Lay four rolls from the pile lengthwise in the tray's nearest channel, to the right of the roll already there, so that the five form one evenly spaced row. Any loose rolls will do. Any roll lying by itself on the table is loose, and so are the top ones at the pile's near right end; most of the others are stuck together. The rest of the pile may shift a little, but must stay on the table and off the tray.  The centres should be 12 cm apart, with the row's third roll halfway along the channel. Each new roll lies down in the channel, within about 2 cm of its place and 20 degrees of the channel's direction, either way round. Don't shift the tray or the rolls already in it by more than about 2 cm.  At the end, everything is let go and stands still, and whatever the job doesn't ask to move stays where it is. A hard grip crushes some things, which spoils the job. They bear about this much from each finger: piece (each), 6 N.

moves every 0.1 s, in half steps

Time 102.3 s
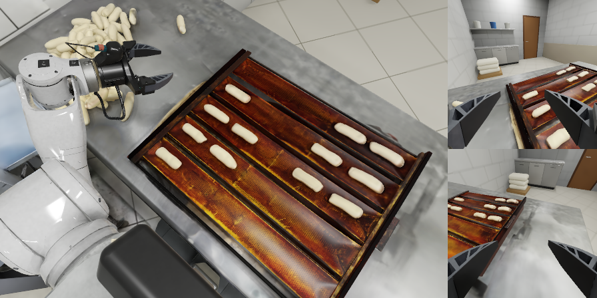C567 R600638214527559576594499467089e514605127 L462636369585528544546502411090e413659273

L501498504e497498502
L501494514e483492510
L502488529e466484521
L503486540e450472530
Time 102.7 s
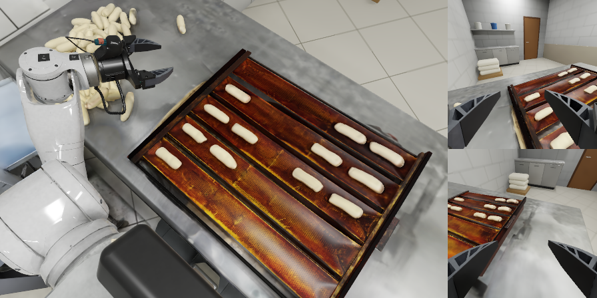C567 R600638214527559576594499467089e514605127 L462634373585527545546502411090e409656276

L504486552497498502500e439462539
L504490562494496505500e432450546
L502496569490494507500e427436553
L501506574486492511500e429424559
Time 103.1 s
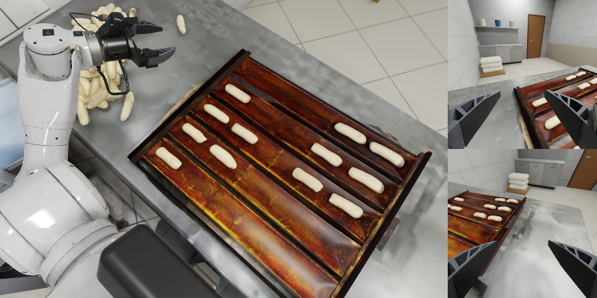C567 R600638214527559576594499467089e514605127 L462632386583531547550498413090e396646286

L496518578482488516500e434414562
L489528581482484519500e443404564
L482536582480480523500e452398562
L469544579479478529500e464396562
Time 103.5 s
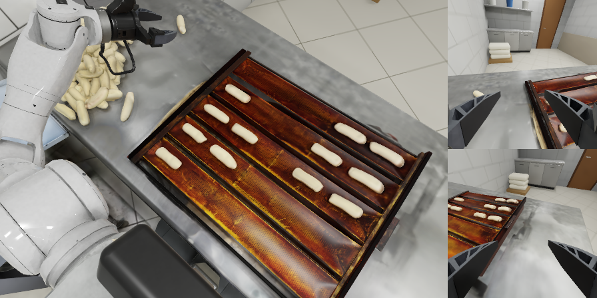C567 R600638214527559576594499467089e514605127 L459637403571547552562493422090e386627298

L460542573483478530500e476396558
L454540568486476531500e489402551
L448536560486476531500e498410547
L447528550489478528500e506420541
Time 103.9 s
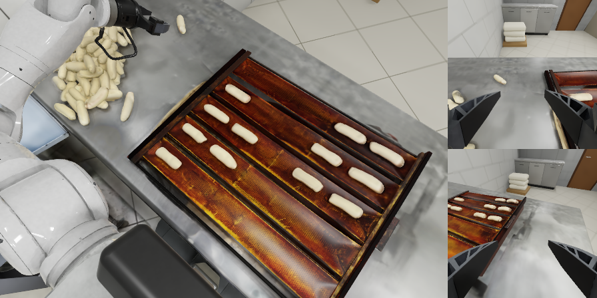C567 R600638214527559576594499467089e514605127 L450644417550565557576499435090e383609307

L453518541492480526500e509434531
L463512528495486519500e508450524
L479504516498492511500e505470514
L490504507499498506500e502488506
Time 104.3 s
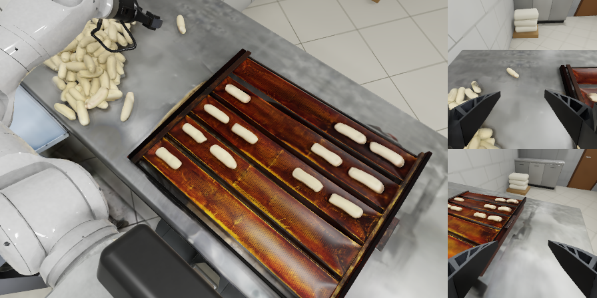C567 R600638214527559576594499467089e514605127 L444646422537572559581506441090e384600312

hold
hold
hold
hold
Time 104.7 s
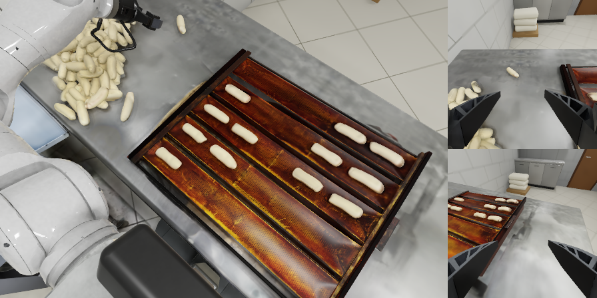C567 R600638214527559576594499467089e514605127 L444646422537572558581506441090e385600312

Le500500500
L501500504500496500500e501500502
L506502511500492497500e504498505
L508500517504488495500e505494506
L504500522504484495500e506492508
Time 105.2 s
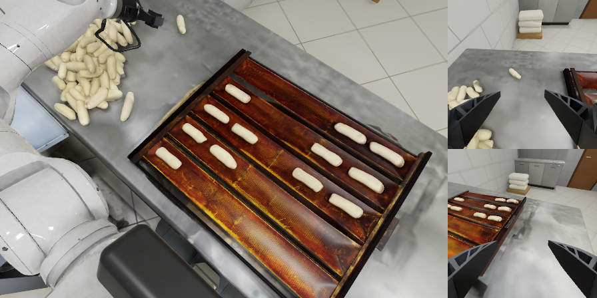C567 R600638214527559576594499467089e514605127 L444647425534571562585505447090e385599313

L500506520501480494500e507492510
L490506523501476494500e507490510
L479508521501472494500e506488508
L463514518498466497500e506486508
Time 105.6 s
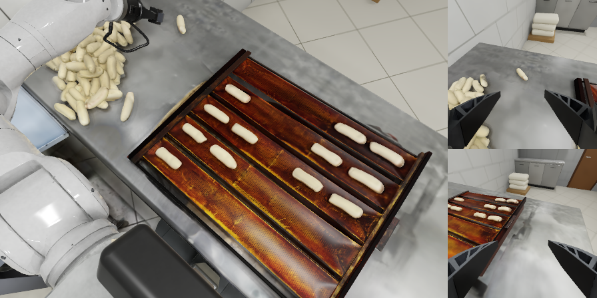C567 R600638214527559576594499467089e514605127 L440650429524570567594501465090e387597315

L448524511494460499500e506484508
L435524504493456500500e505482506
L421528492488454501500e502480503
L410532478484452505500e501480502
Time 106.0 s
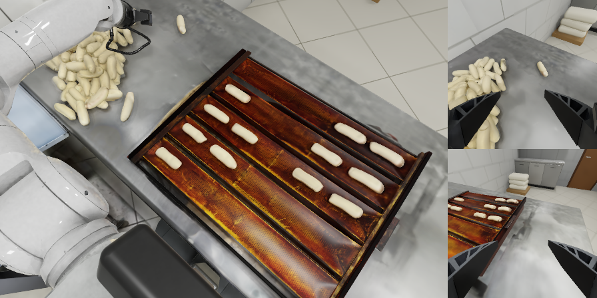C567 R600638214527559576594499467089e514605127 L425657428501575566600501498090e387594315

L401538462483450508500e500482500
L404530453482450506500e498480497
L402528441480452507500e496484495
L411530432478456507500e495488494
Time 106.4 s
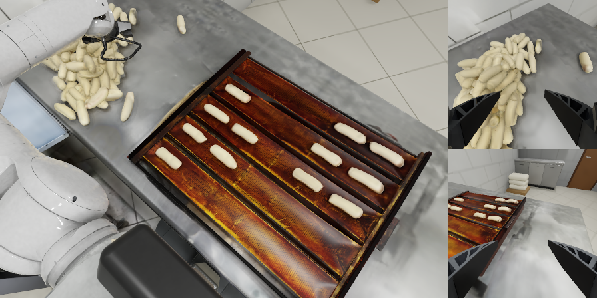C567 R600638214527559576594499467089e514605127 L405665416475583549594509532090e387591315

L420528428478460507500e495492494
L434518432482464506500e495492494
L448514439484472505500e495494494
L465508454487480502500e496496495
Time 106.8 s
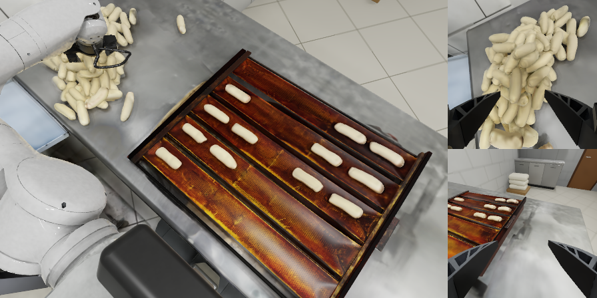C567 R600638214527559576594499467089e514605127 L392670402462588530584519551090e386589314

L482502473493488500500e498500497
L494500492e500500500
hold
hold
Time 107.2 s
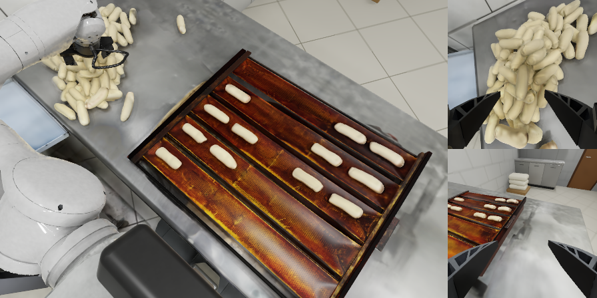C567 R600638214527559576594499467089e514605127 L390670400460588527582521554090e385589314

hold
hold
hold
L500504500500500500460
L498508501500502500460
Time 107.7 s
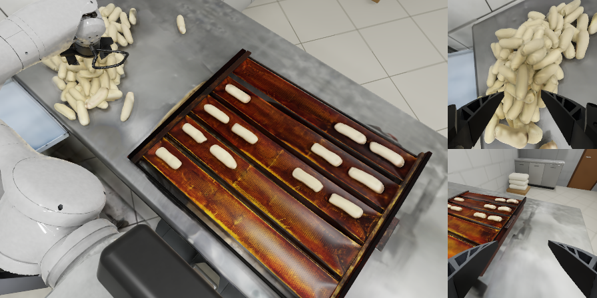C567 R600638214527559576594499467089e514605127 L390670400461588527582520554067e386589314

L494514505500502500468
L486520505498502501487
L486524505
L488524507
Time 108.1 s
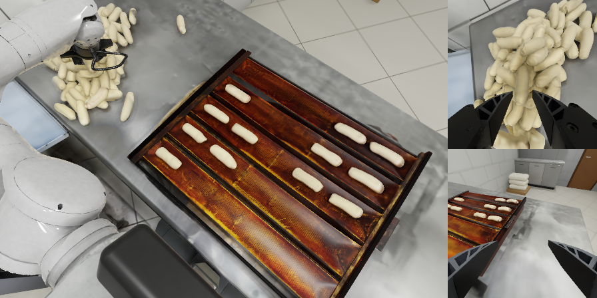C567 R600638214527559576594499467089e514605127 L388674402461588527582520553045e386590314

L488526507
L489526506
L490526503
L489526506
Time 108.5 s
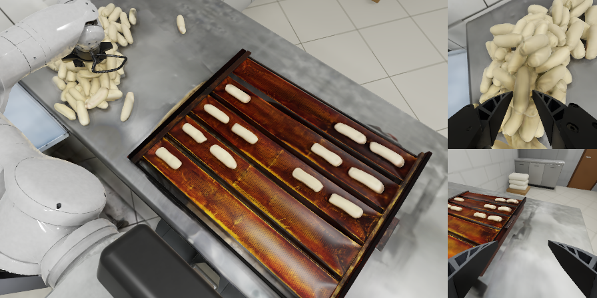C567 R600638214527559576594499467089e514605127 L386678403461588527582520553045e387593315

L491520504
L496514501
L497508500500502500482
L497504500501502502482
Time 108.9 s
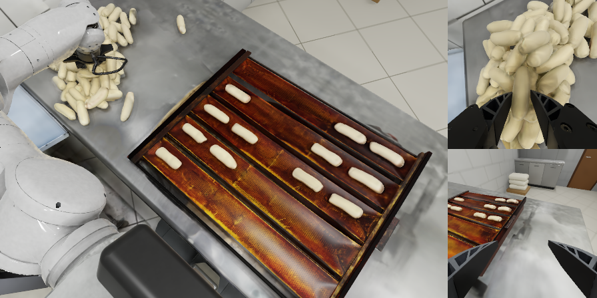C567 R600638214527559576594499467089e514605127 L385681404461588527582520553034e387594316

L496500498500502503489
hold
hold
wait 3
L502490499
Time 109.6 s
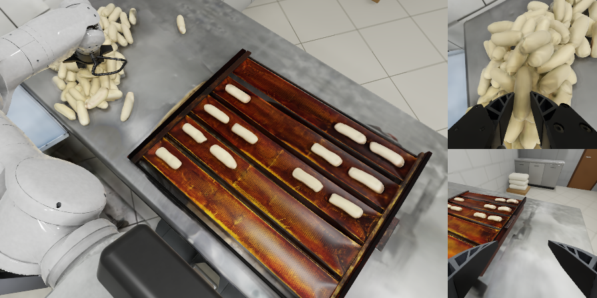C567 R600638214527559576594499467089e514605127 L385680403461588527583521552029e387593315

L505482496
L513460490503502498500
L519442485505506496500
L523436475510516493500
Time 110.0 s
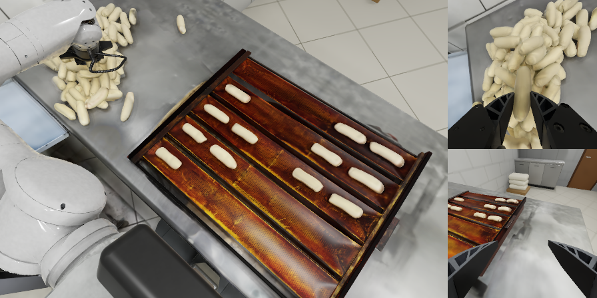C567 R600638214527559576594499467089e514605127 L390673401465588531586517549029e385586312

L532444466513524490500
L529446453514528492500
L535448451517530490500
L535448451517530490500
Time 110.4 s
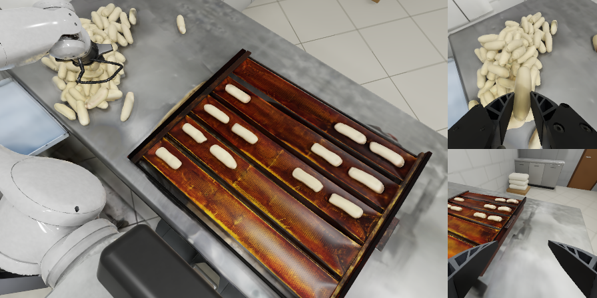C567 R600638214527559576594499467089e514605127 L399663392481587546595504530029e381567299

L535448451516530488500
L535450453516530488500
L532450456516528488500
L523462467513520490500
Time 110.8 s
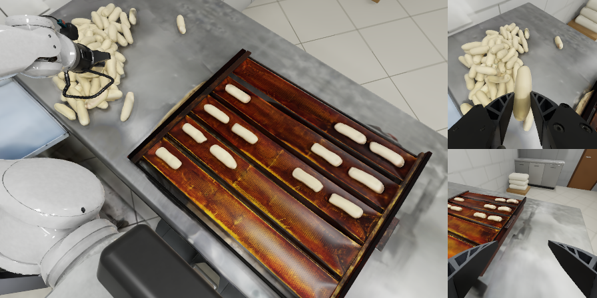C567 R600638214527559576594499467089e514605127 L407654383500582557599493509029e379557285

L511474479509512496500
L506488491504506499500
L499494498
L497498502
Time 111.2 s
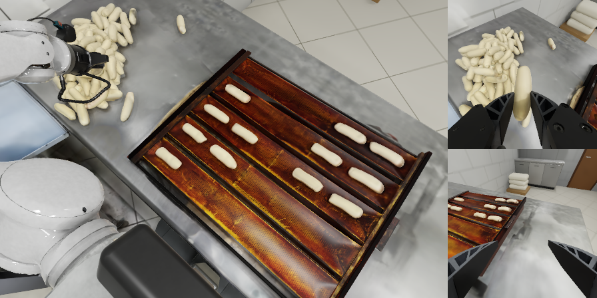C567 R600638214527559576594499467089e514605127 L408652381504580559600492505029e379555281

L497498502
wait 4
L502496503503502500500e501498502
L512488513507508502500e506492505
L527480525510518507500e516482515
L545472533516528511500e525474523
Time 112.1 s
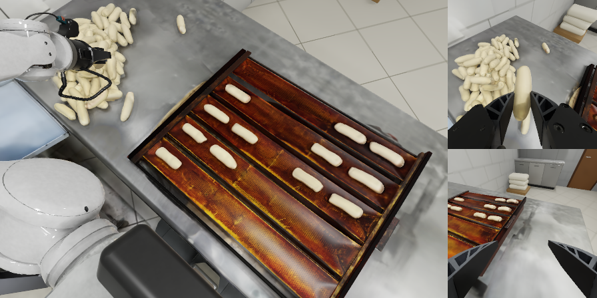C567 R600638214527559576594499467089e514605127 L411649384506577563600494498029e380553282

L565470536518538514500e534468532
L590476529516550515500e540466540
L616486517515562516500e549466548
L639500498512570516500e557468555
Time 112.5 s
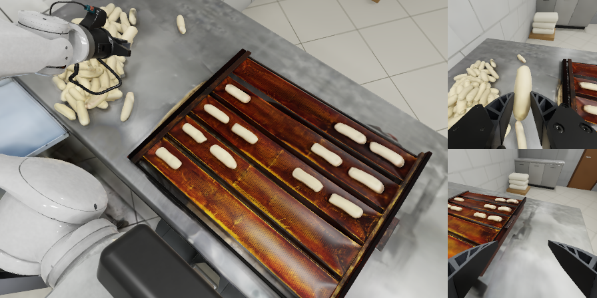C567 R600638214527559576594499467089e514605127 L434642391527568568590507457029e389546291

L656520467506578515500e563472560
L665542433500586513500e568480566
L661562395492592513500e572488568
L645578360485594514500e573498570
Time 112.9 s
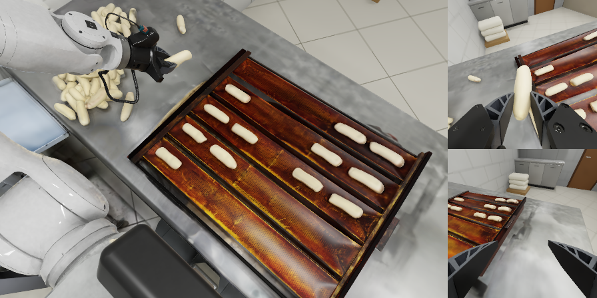C567 R600638214527559576594499467089e514605127 L468649375558571540545513412029e402543303

L619588329478594511500e572508568
L588588308474594509500e569518568
L553580302469588509500e566524563
L522568305468582507500e561530557
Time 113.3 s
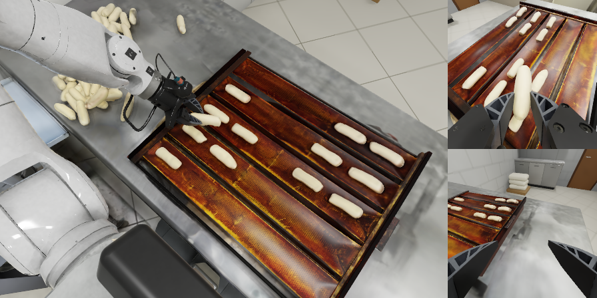C567 R600638214527559576594499467089e514605127 L484664336563576484479496402029e415546315

L496554322469574506500e553532550
L478540346472564506500e544532542
L474526379475550504500e534528532
L475516411481536502500e525524523
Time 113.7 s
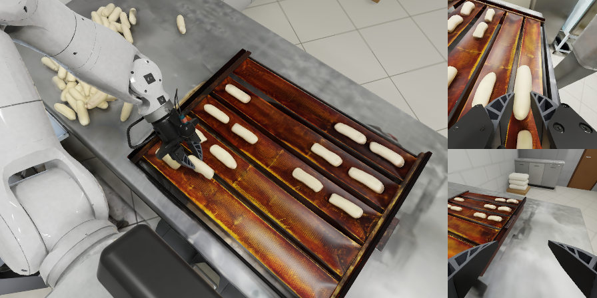C567 R600638214527559576594499467089e514605127 L481671308546571447441479422029e423551323

L483510448488522501500e515514514
L495504476494508502500e508506507
L501502494
hold
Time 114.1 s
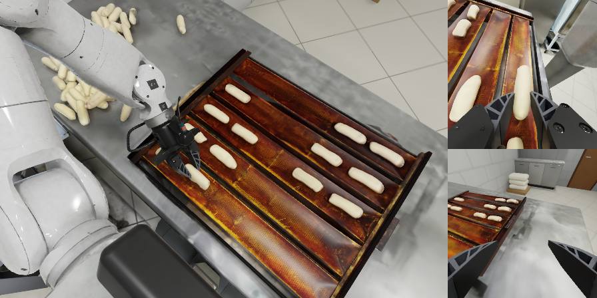C567 R600638214527559576594499467089e514605127 L479672303541570441437476426029e425553324

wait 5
L500504500
L500508500
L498516501
L498524501
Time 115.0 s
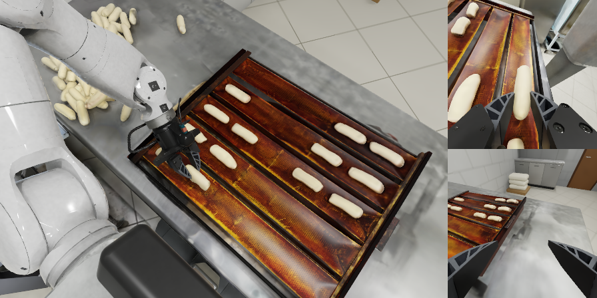C567 R600638214527559576594499467089e514605127 L479674303541570441437476426029e426554325

L499526498
L499526498
L499528498
L499528498
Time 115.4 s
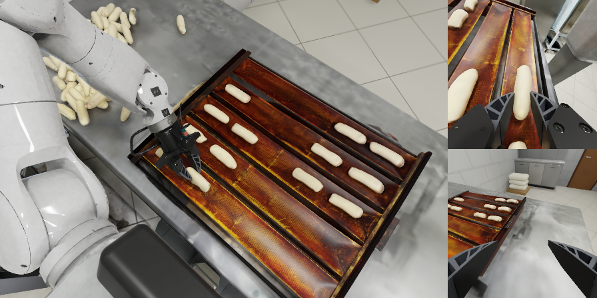C567 R600638214527559576594499467089e514605127 L479679303541570441437476426029e427558328

L499526498
L499526498
L499520498
L499514498
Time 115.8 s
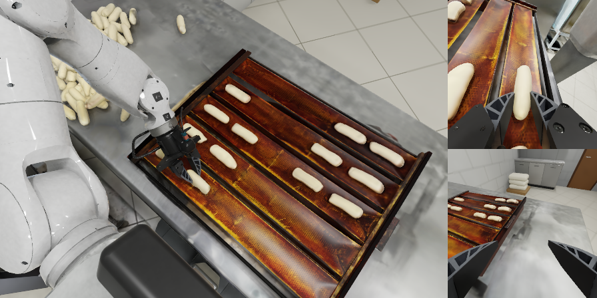C567 R600638214527559576594499467089e514605127 L479683303541570441437475427029e428562330

L500506500502500499511
L500502500502500499511
L502500499500500500508
hold
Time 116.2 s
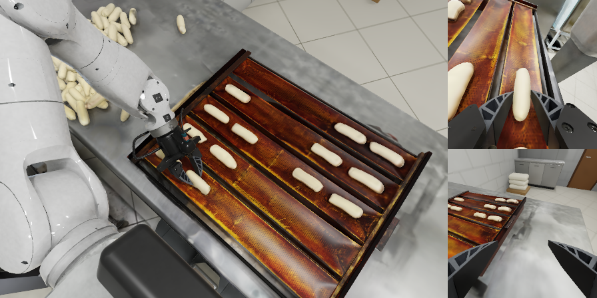C567 R600638214527559576594499467089e514605127 L479684303541570442437476426039e428562330

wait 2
L496492505
L494482509
L486460521500496500500
L477442530499494498500
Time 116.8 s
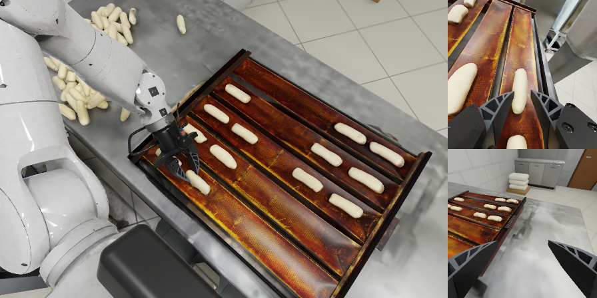C567 R600638214527559576594499467089e514605127 L476679305541570441438475426040e425558327

L462432549502486499500
L450430560503476498500
L442430569503472498500
L439432572503470500500
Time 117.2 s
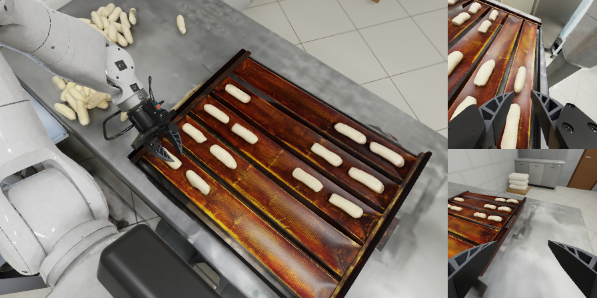C567 R600638214527559576594499467089e514605127 L465665316551569448450474417040e417549318

L435434577503470500500
L434432575504470499500
L434436572504470499500
L436438568503472500500
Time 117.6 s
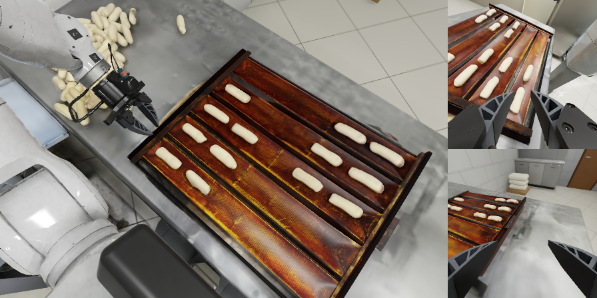C567 R600638214527559576594499467089e514605127 L452652330560569460468475409040e411543310

L453454553503480500500
L468470537503486500500
L485484516501492502500
L495494506
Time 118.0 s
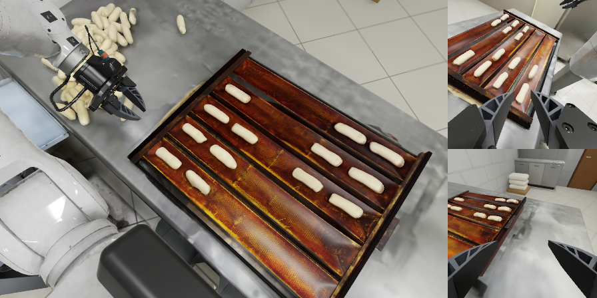C567 R600638214527559576594499467089e514605127 L447647336563570466477476406040e409541307

hold
hold
hold
L494506512501498502500e501502504
L471526542506492511500e509510518
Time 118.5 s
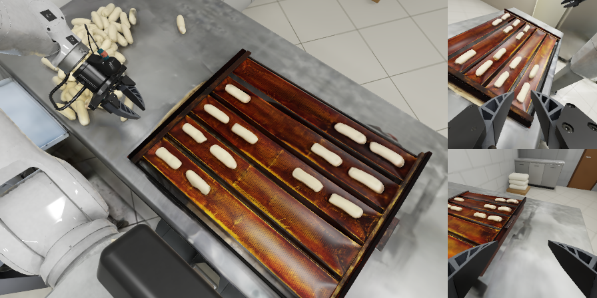C567 R600638214527559576594499467089e514605127 L445648338562571468479476405040e410542308

L440552580508484524500e518522537
L409570609511478534500e524536552
L382582629517474542500e528548559
L357584636519474548500e529558561
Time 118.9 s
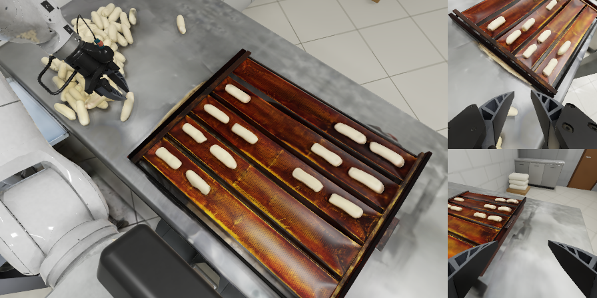C567 R600638214527559576594499467089e514605127 L426661363546588487500485401040e415549317

L342576635521478551500e526566561
L336562627523482550500e521570554
L345546610522486549500e515568546
L365532593520490543500e509562536
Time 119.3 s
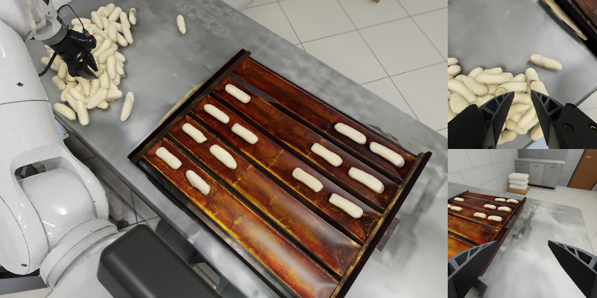C567 R600638214527559576594499467089e514605127 L394671389514599507515505401040e418560327

L398518567514494532500e504550525
L435510537507496520500e501532514
L474506512503500508500e500516507
L494504502
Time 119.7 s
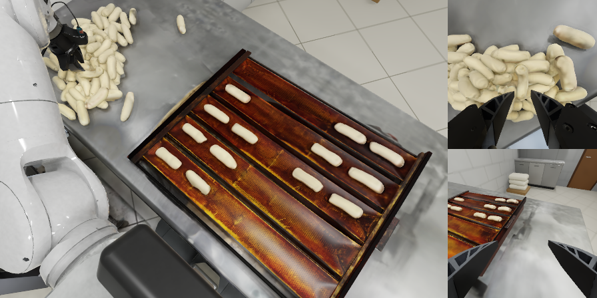C567 R600638214527559576594499467089e514605127 L384673396502599513515513402040e419566330

hold
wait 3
L500506500
L500510500
L501518502
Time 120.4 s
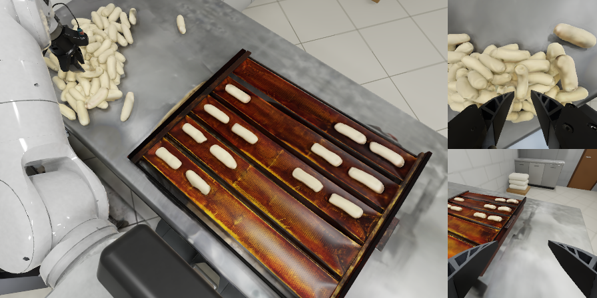C567 R600638214527559576594499467089e514605127 L383674396501599513515513402040e419567330

L500524503
L500528503
L501528502
L501528502
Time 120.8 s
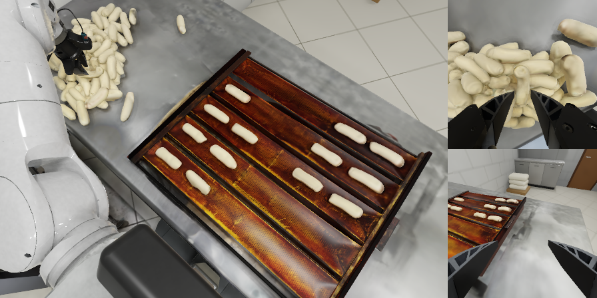C567 R600638214527559576594499467089e514605127 L384679397502599513515513402040e418571331

L498530501
L498530501
L498528501
L498520501
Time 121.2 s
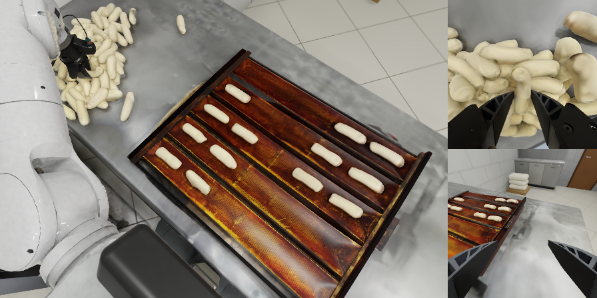C567 R600638214527559576594499467089e514605127 L384684398502599513515513402040e418575332

L498516501
L497508500500500500484
L498504497500500500484
L499502498500500500491
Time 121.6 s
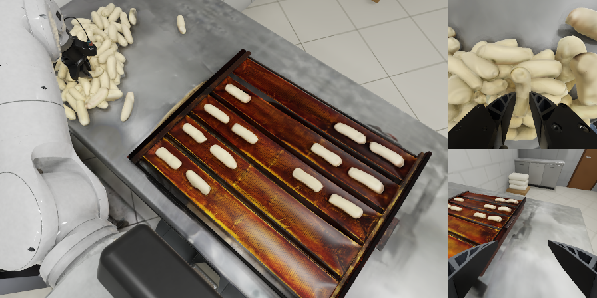C567 R600638214527559576594499467089e514605127 L384685398502599513515513402027e418576332

hold
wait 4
L499492498
L498482497
L506460495
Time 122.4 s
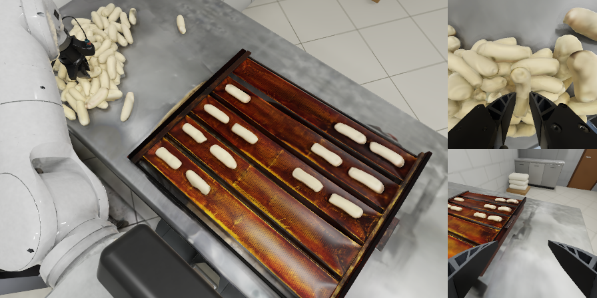C567 R600638214527559576594499467089e514605127 L383683396502599512516512402027e418573332

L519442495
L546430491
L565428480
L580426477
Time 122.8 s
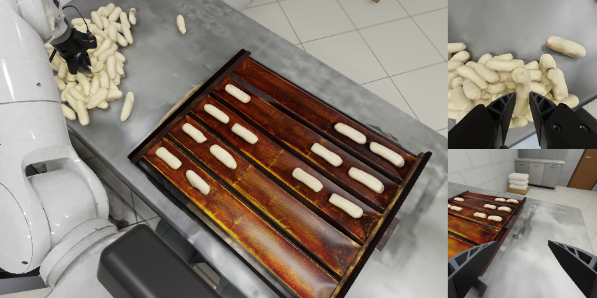C567 R600638214527559576594499467089e514605127 L392672392501599512515511402027e425561328

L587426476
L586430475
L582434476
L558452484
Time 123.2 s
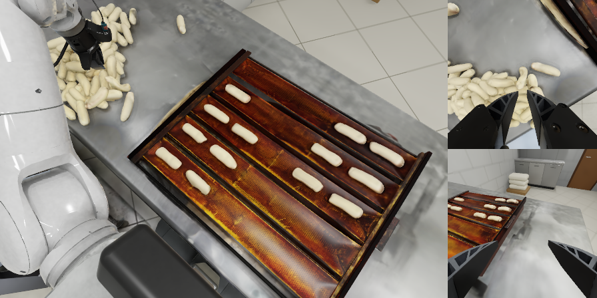C567 R600638214527559576594499467089e514605127 L408660386502599512515512402026e435547322

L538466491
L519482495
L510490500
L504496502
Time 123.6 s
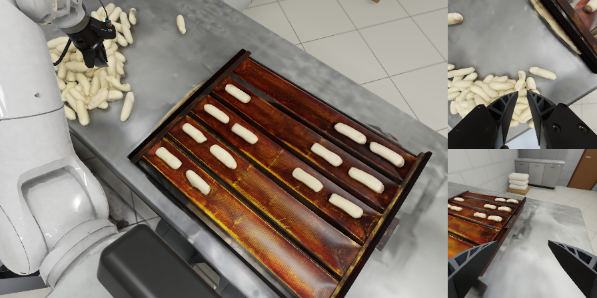C567 R600638214527559576594499467089e514605127 L411657385502599513515512402026e438544319

L504498502
L504498502
L504498502
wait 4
L500504503497502502510
L500508503495504506510
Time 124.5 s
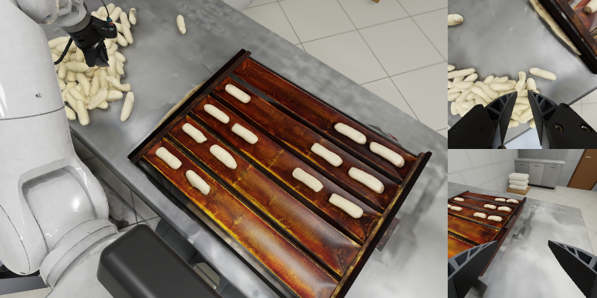C567 R600638214527559576594499467089e514605127 L412657386501599512514512402031e438545320

L498520504490510513506
L498528504486516518500
L499522506491512514500
L496522505489512516500
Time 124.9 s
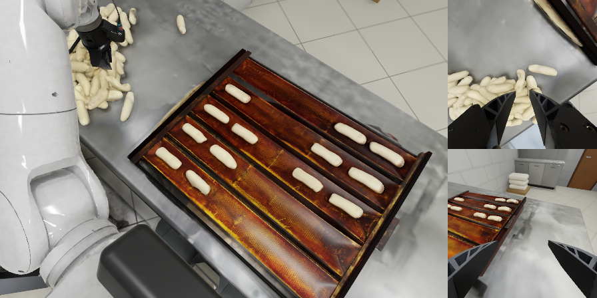C567 R600638214527559576594499467089e514605127 L412661387492600505505506400034e443550323

L496524505486514518500
L499526506488514517500
L496524505489512516500
L496522505489512516500
